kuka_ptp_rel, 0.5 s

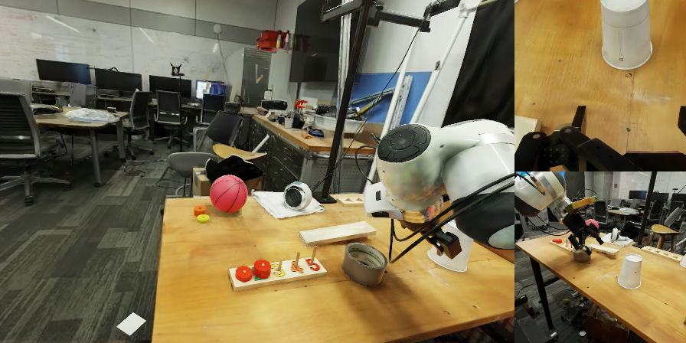R joints -8 -3 23 -143 -61 126 -38, 479 -25 100, 25 -69 -68, -97 -19 -17, 82. Camera 106 510 387, 91 -28 -32, -26 -96 11

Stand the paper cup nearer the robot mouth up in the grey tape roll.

PTP_REL {A1 -2.59, A2 2.27, A3 -0.25, A4 -4.76, A5 -22.29, A6 -5.00, A7 6.90}
